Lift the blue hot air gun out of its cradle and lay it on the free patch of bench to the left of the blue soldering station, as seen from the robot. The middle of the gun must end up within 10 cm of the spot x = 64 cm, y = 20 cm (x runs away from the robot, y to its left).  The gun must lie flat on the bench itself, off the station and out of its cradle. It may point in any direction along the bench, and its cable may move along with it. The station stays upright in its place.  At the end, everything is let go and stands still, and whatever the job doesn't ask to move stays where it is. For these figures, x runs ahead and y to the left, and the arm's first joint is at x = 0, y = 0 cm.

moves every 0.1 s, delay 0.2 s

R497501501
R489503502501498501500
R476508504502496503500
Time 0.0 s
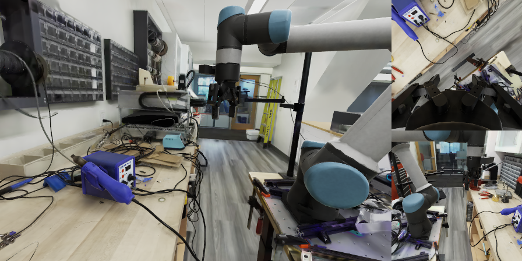C511 R523521393502600501569498572085

R461513505503494505500
R445519506505491507500
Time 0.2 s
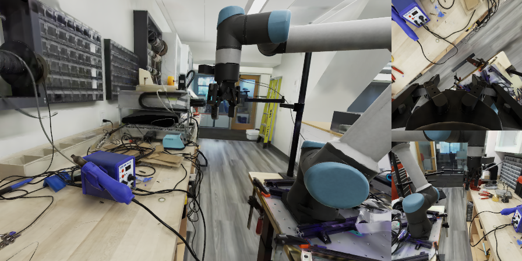C511 R522522393502600501569498573085

R431526505506489509500
R419533501507486511500
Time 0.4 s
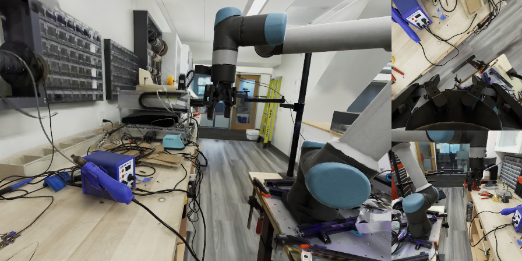C511 R518523394500600502567499574085

R411539496508485512500
R406545490508483513500
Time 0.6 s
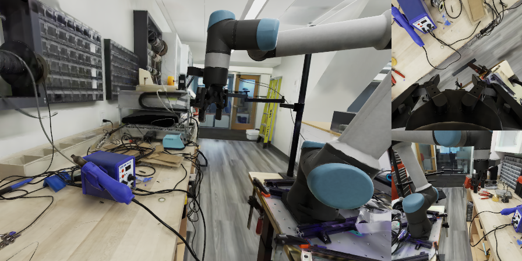C511 R510525395496600505564499577085

R404550483508483514500
R405554476508482515500
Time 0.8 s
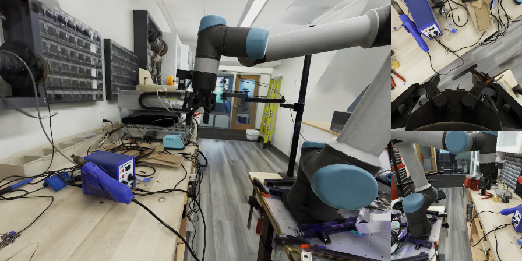C511 R499529395490599507559500581085

R409557469508482515500
R416558463508483515500
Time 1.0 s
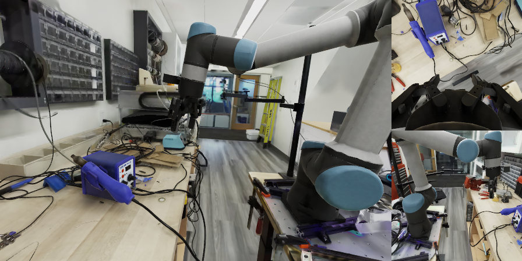C511 R487535393483598510553500585085

R425558459507484515500
R435556457506485514500
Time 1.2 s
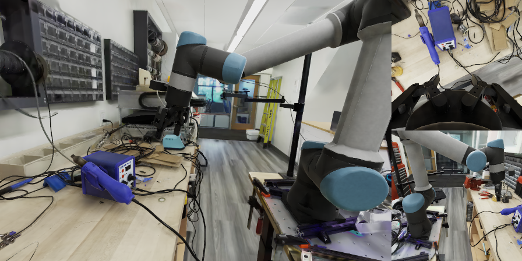C511 R476541390476596512547501588085

R446552457505486512500
R457546460505488510500
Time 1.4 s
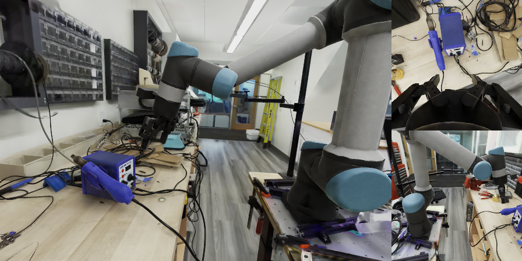C511 R466548386469594513541501591085

R468539466504490508500
R479529474503493506500
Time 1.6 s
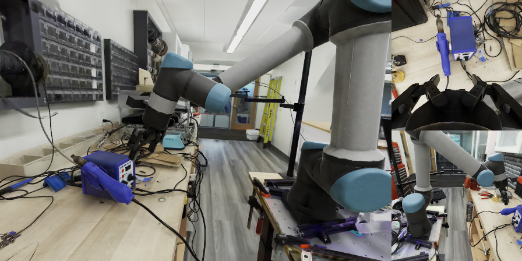C511 R459554381463592513535501594085

R488520483502496504500
R494513490501498502500
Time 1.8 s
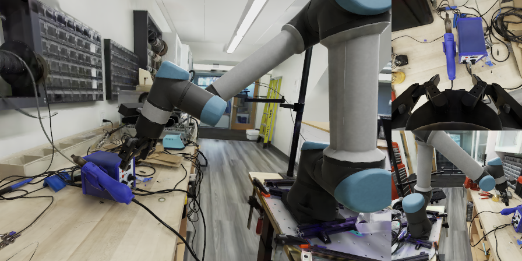C511 R454558376459590513531500595085

R498508495
R500506497
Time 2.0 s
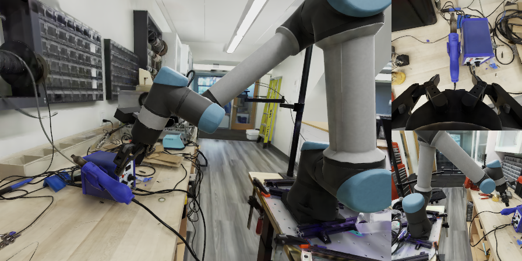C511 R452560374456589513529500596085

R501505498
R502504499
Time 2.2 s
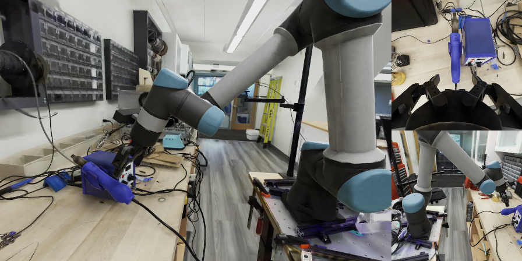C511 R451561373456589513528500596085

R502503499
R502502500
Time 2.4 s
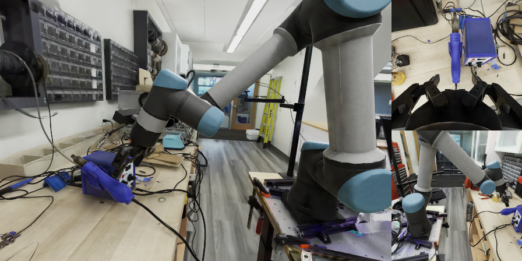C511 R451561373456589513528500596085

R501501500
hold
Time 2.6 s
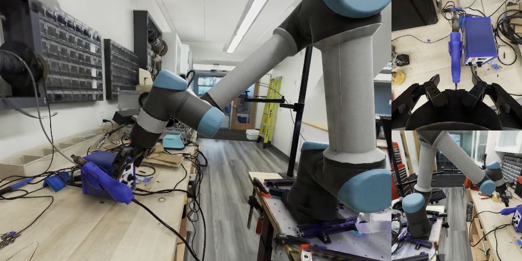C511 R452562373456589513528500596085

hold
hold
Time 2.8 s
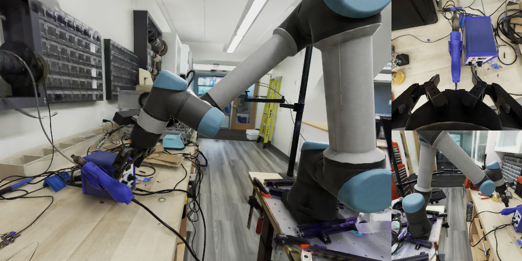C511 R452562373456589513528500596085

R498506501500499500473
R496511501500499500473
R493516502500499500473
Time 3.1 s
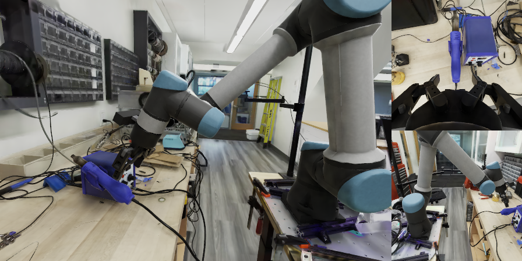C511 R452562373456589513528500596085

R491519502
R490521503500499500485
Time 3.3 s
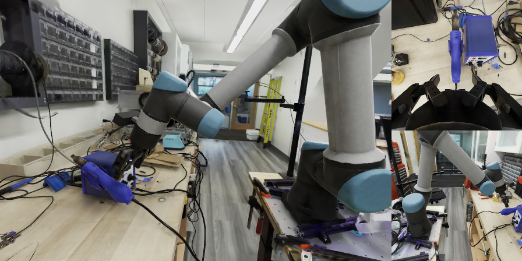C511 R451563373456589513528500596079

R491518503
R490518503
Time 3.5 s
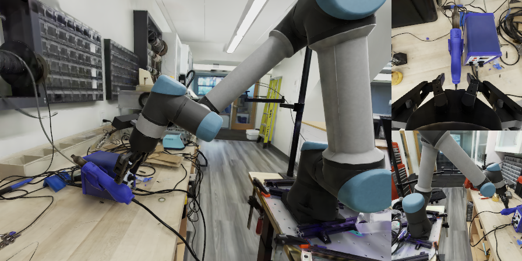C511 R451566373456589513528500596059

R489518504
R488519504
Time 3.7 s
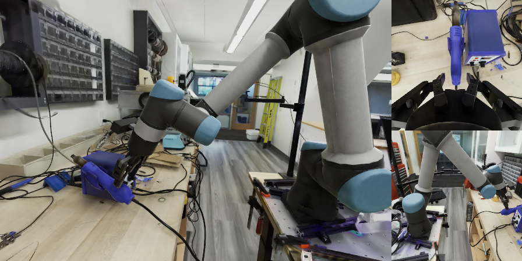C511 R450569373457589513527500596058

R487519504
R489515503
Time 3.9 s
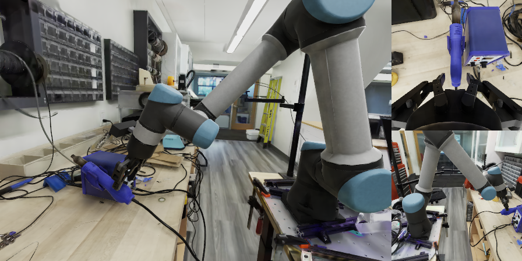C511 R449571374457589513527500596058

R489515504
R488516504
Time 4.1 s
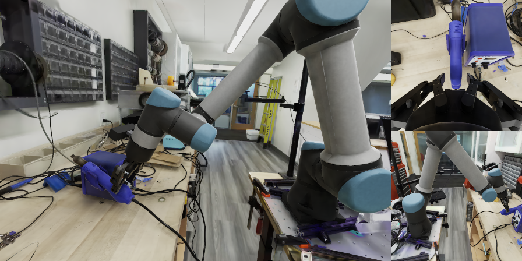C511 R448573374457589513527500596058

R490513503
R491511503
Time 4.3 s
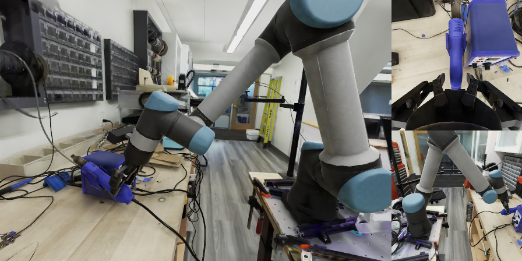C511 R447576374457589513527500596058

R492509503
R493506502
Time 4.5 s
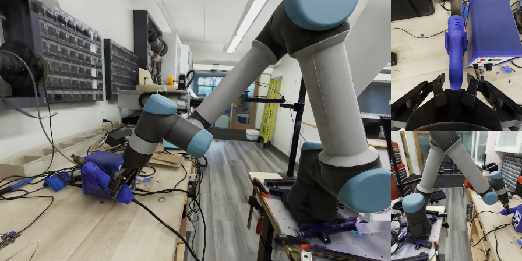C511 R446578375457589513527500596058

R494504502
R495503502
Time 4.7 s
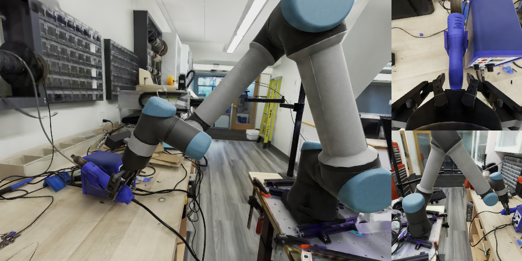C511 R445579375457589513527500596058

R495501502
R496500502500500501460
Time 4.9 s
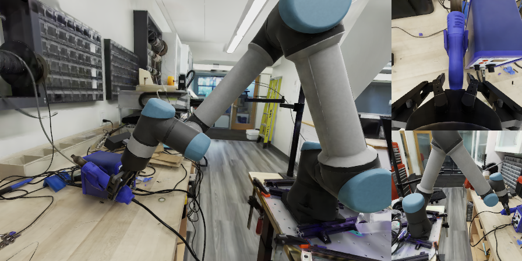C511 R445580375457589513527500596058

R496499501500500501460
R497499501500500501460
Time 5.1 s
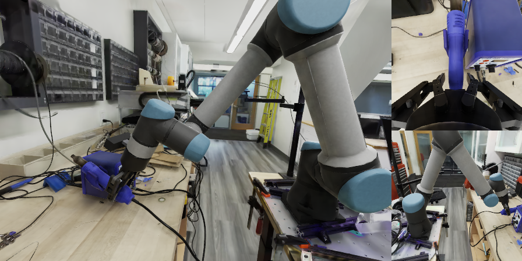C511 R444580375457589513527500596058

R497498501
R498498501500500501460
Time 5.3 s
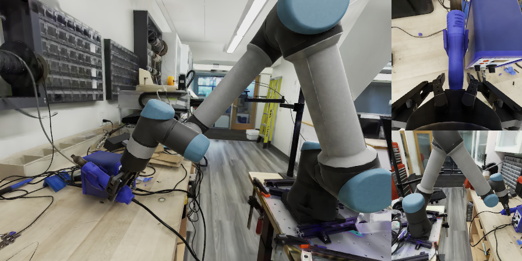C511 R444580375457589513527500596052

R498498501500500500464
R499499501500500500464
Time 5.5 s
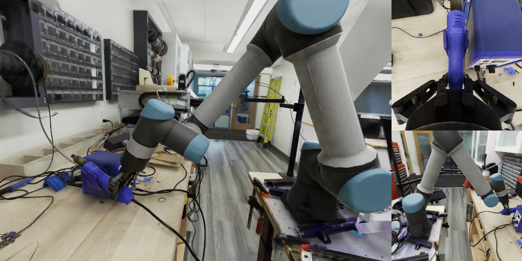C511 R444580375456589513527500596036

R499499501500500500464
hold
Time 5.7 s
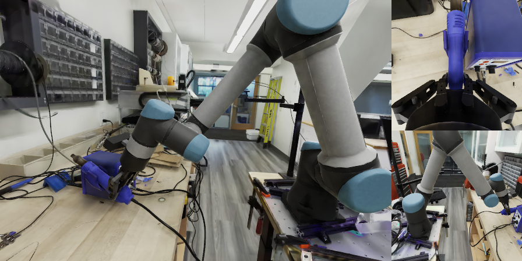C511 R444580375456589513527500596036

hold
hold
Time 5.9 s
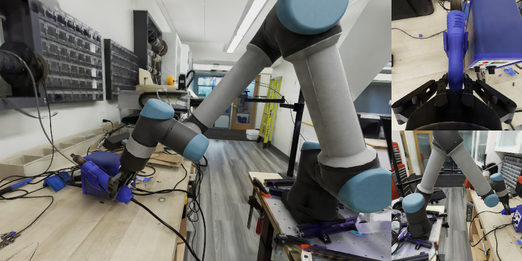C511 R444580375456589512527500596036

hold
R501494500
R501488500
R501486500
R500481500
R500478499
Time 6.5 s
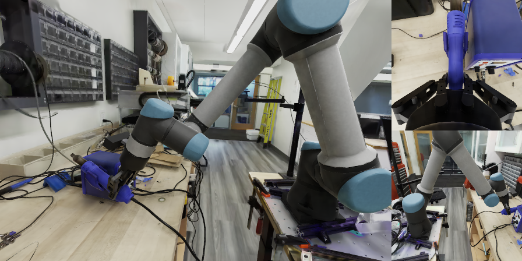C511 R444579375456589512527500596036

R499475499
R499476499
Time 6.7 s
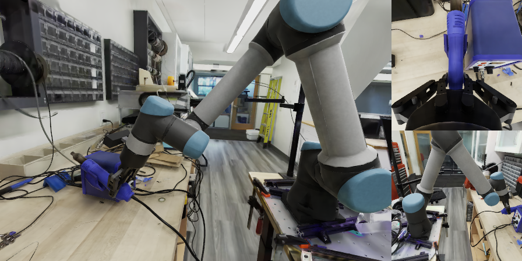C511 R444578375457589512527500596036

R498476495
R497476492
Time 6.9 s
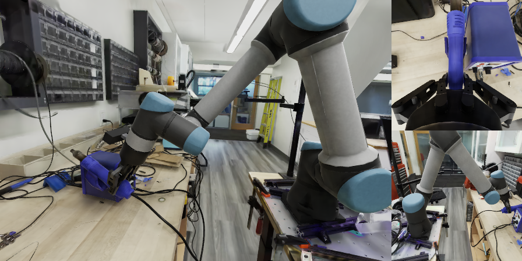C511 R444575375457589512527500596036

R497476489
R496477487
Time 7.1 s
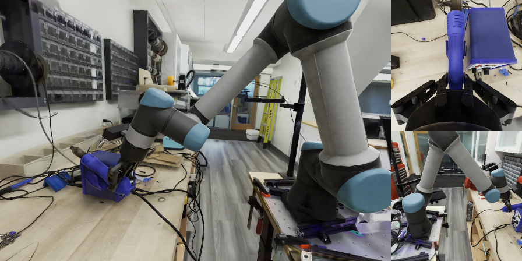C511 R444573375457589512527500596036

R496479485
R495480482
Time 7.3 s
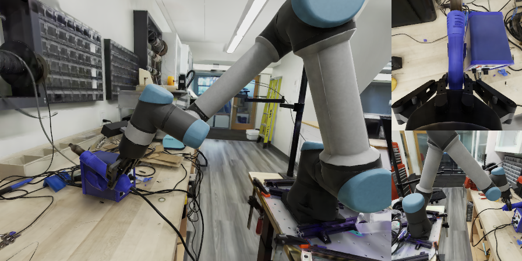C511 R443570374457589513527500596036

R495481481
R495482479
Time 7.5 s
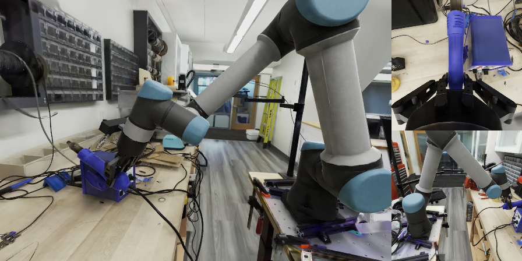C511 R443568373457589513527500596036

R496485483
R497488487
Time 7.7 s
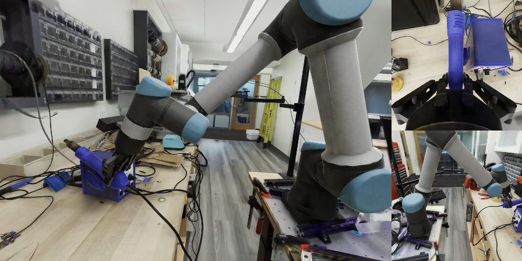C511 R442566371457589513527500596036

R498491492
R499494495
